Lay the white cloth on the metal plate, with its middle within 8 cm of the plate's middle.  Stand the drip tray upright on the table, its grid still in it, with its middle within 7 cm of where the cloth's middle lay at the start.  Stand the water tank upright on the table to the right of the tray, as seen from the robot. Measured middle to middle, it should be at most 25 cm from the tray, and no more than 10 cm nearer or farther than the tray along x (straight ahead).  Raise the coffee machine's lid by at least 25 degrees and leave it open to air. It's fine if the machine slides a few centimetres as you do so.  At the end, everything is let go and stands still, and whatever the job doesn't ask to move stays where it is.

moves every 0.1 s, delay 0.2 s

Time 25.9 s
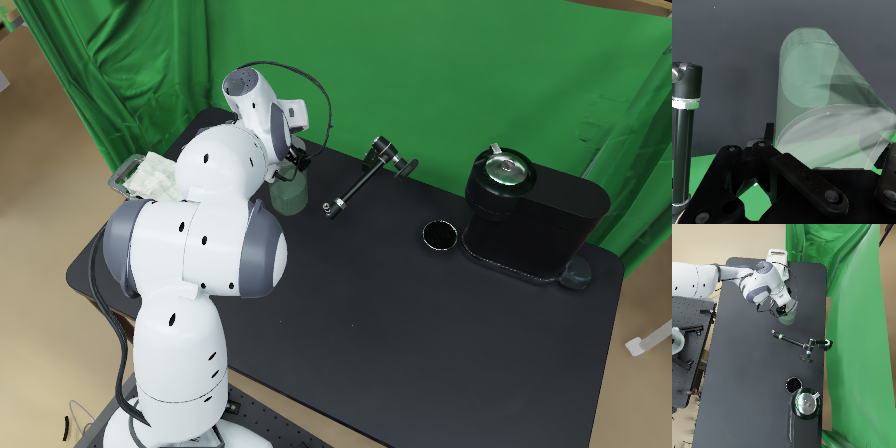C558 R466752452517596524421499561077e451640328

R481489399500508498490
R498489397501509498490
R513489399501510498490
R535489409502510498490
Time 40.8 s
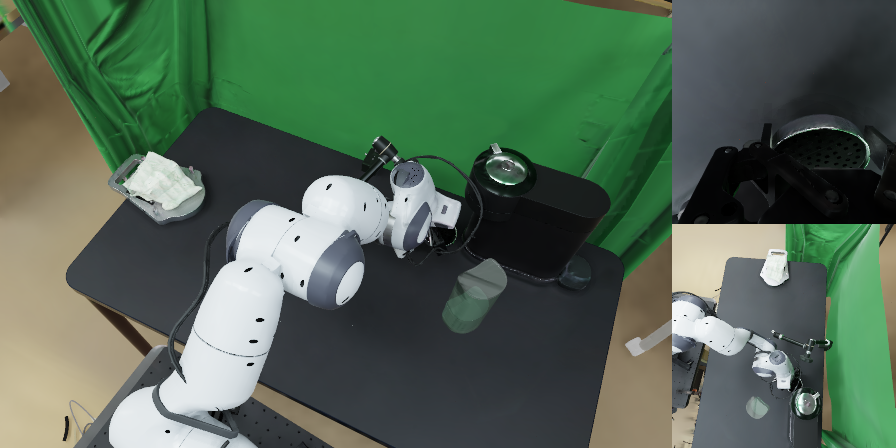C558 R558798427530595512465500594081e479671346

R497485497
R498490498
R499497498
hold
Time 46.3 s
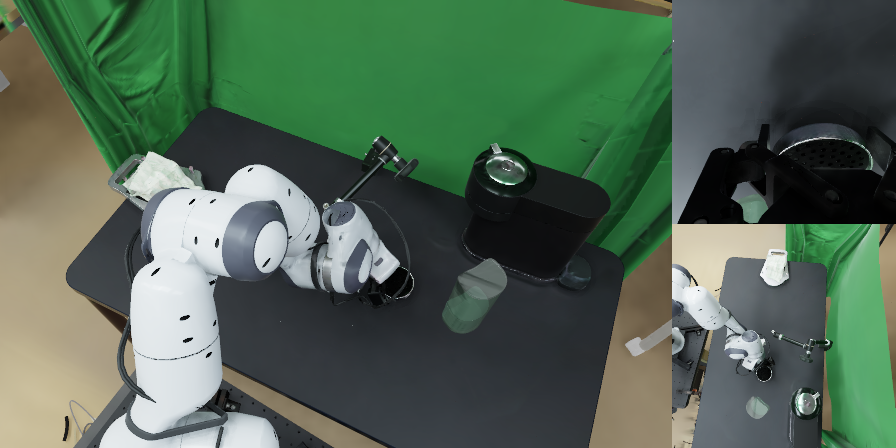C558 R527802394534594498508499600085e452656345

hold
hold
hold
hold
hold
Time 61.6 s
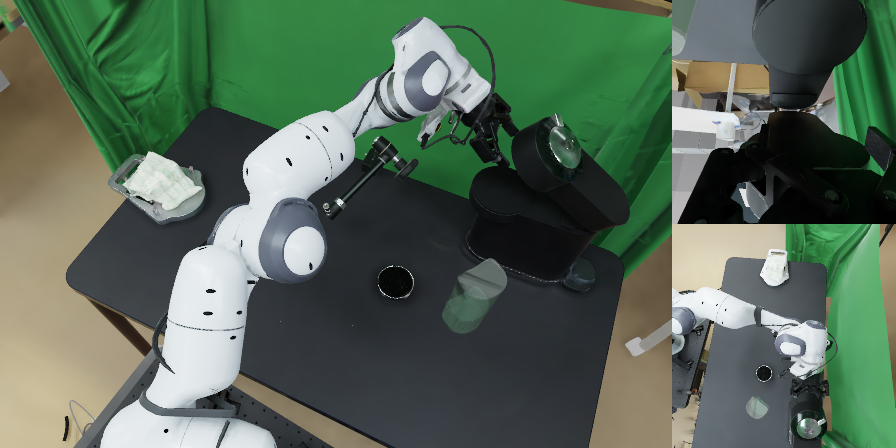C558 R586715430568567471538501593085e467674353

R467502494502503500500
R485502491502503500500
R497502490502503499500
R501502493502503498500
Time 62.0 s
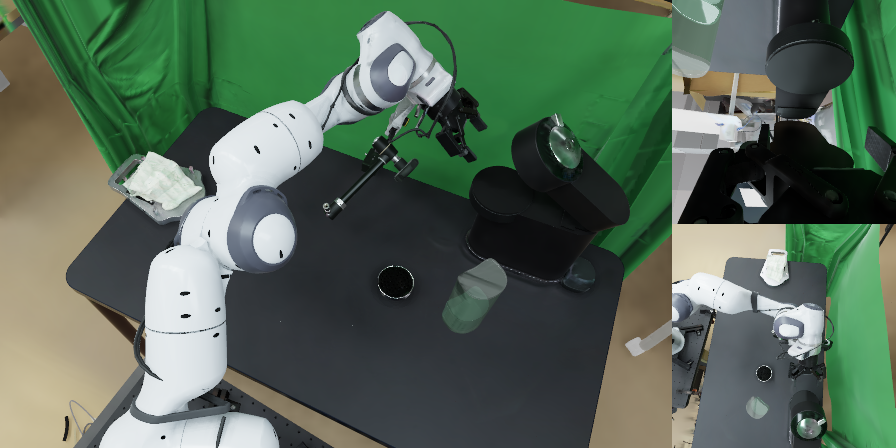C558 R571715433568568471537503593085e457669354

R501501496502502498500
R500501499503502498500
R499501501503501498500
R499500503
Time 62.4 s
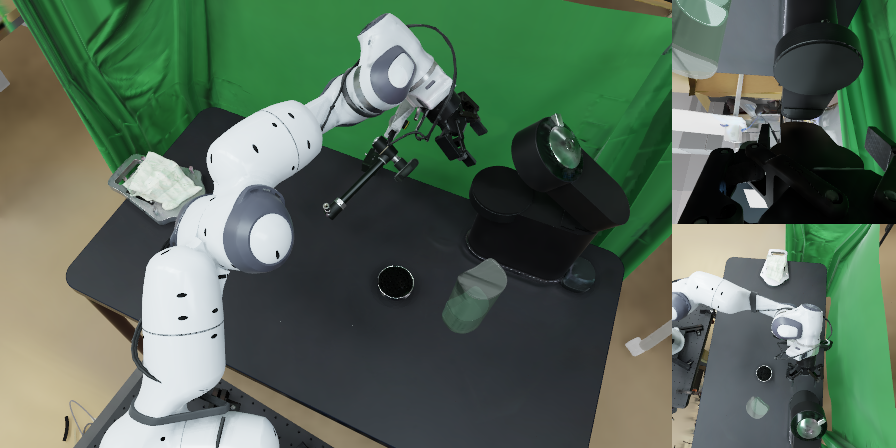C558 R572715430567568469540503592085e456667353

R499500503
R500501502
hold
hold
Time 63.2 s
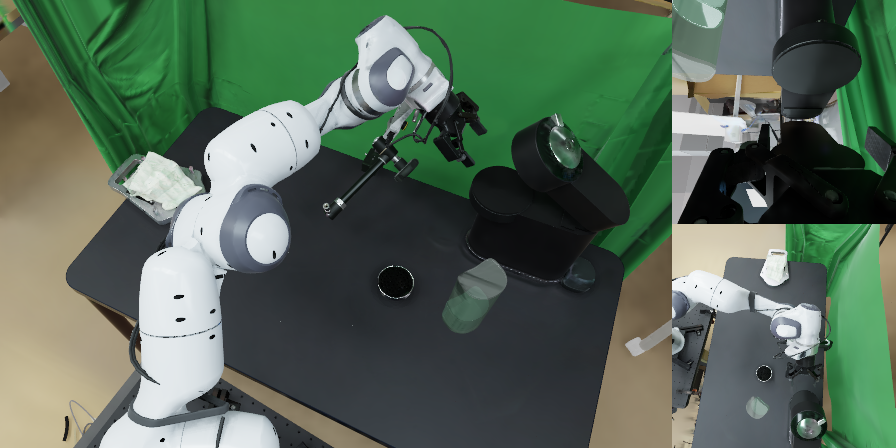C558 R571715430568567470540500592085e455666352

hold
hold
hold
hold
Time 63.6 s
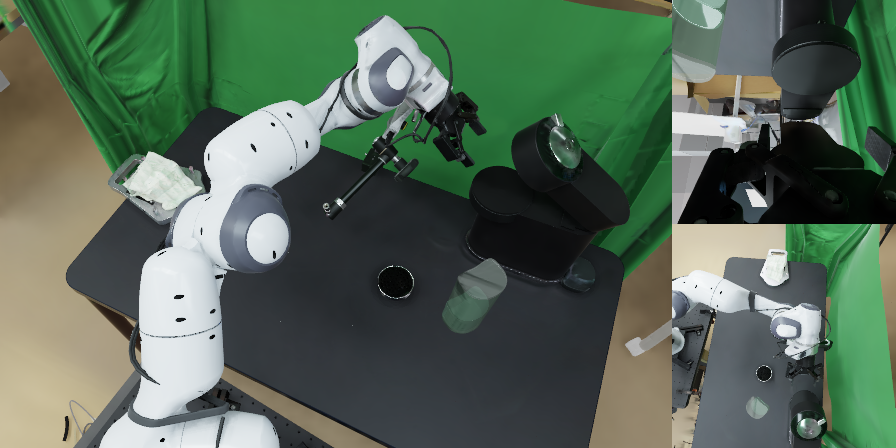C558 R571716430568567471540500592085e455666352

hold
hold
hold
hold
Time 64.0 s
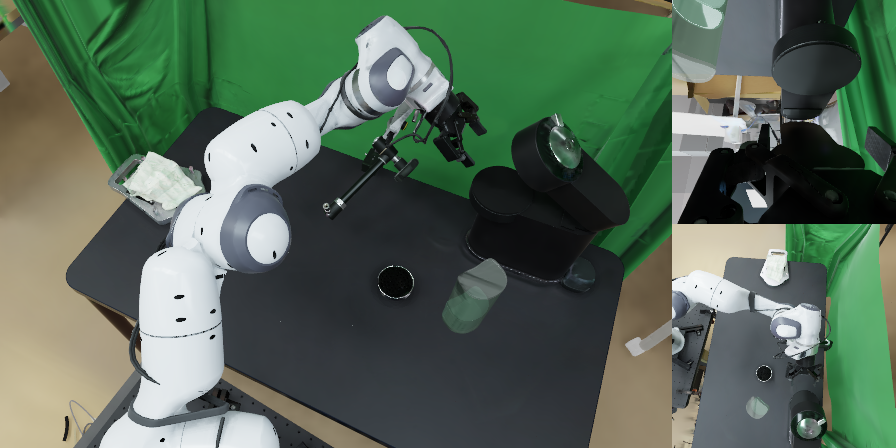C558 R571716430568567470540500592085e455666352

hold
hold
hold
hold
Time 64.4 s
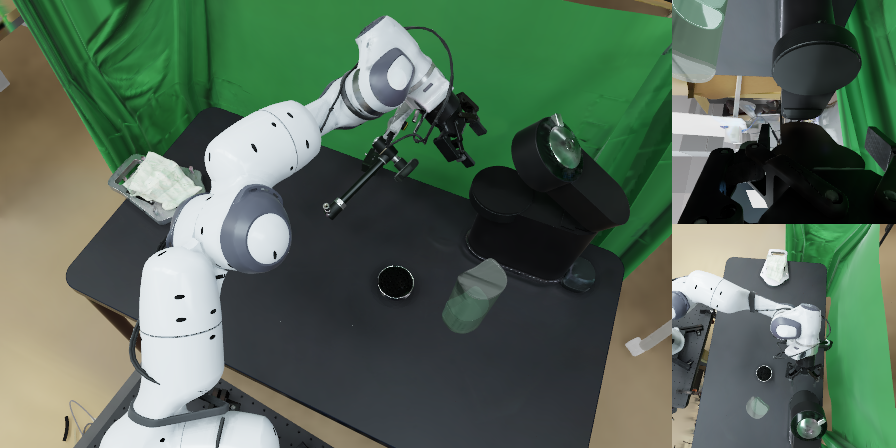C558 R571716430568567470540500592085e455666352

done
